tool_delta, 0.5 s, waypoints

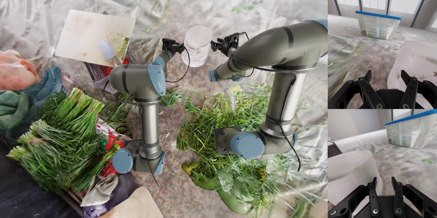R 252 876 583, -43 48 77, 90 15 41, 50. L -10 881 595, 41 48 78, 91 -14 -39, 87. Camera 1049, -13 99 12, 99 13 0

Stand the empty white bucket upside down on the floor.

R490499507499509495499 L491500507501508504501
